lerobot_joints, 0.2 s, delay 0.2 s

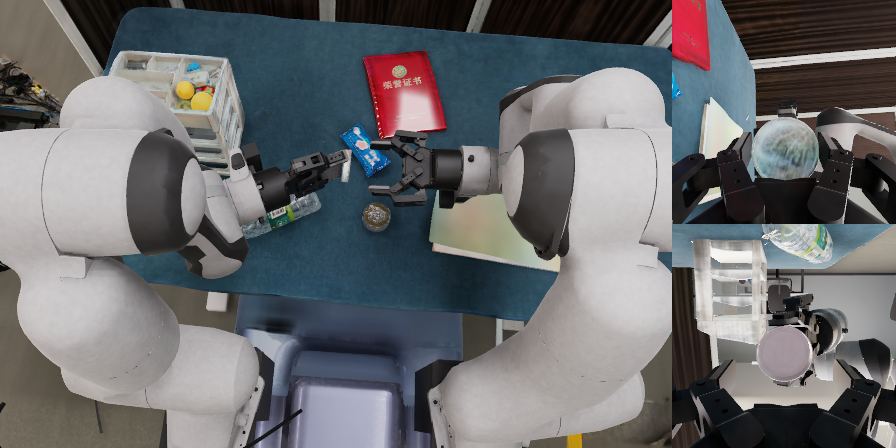R joints 11 17 -15 -146 87 87 -27, 386 -23 193, -1 100 -4, -100 -1 0, 81. L joints -2 7 4 -164 -114 95 41, 387 40 191, 45 -89 -2, -6 -6 100, 56. Camera -48 15 1077, 34 2 -94, 7 -100 0
{"right_j1.pos": 11.2, "right_j2.pos": 16.6, "right_j3.pos": -15.0, "right_j4.pos": -146.2, "right_j5.pos": 87.2, "right_j6.pos": 87.0, "right_j7.pos": -27.3, "right_grip.pos": 96, "left_j1.pos": -2.2, "left_j2.pos": 6.7, "left_j3.pos": 3.9, "left_j4.pos": -163.9, "left_j5.pos": -114.2, "left_j6.pos": 95.0, "left_j7.pos": 40.8, "left_grip.pos": 66}

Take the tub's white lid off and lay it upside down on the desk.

{"right_j1.pos": 10.5, "right_j2.pos": 18.4, "right_j3.pos": -14.5, "right_j4.pos": -145.3, "right_j5.pos": 87.8, "right_j6.pos": 84.4, "right_j7.pos": -28.3, "right_grip.pos": 100, "left_j1.pos": -2.0, "left_j2.pos": 6.6, "left_j3.pos": 3.7, "left_j4.pos": -164.9, "left_j5.pos": -116.3, "left_j6.pos": 93.5, "left_j7.pos": 37.4, "left_grip.pos": 19}
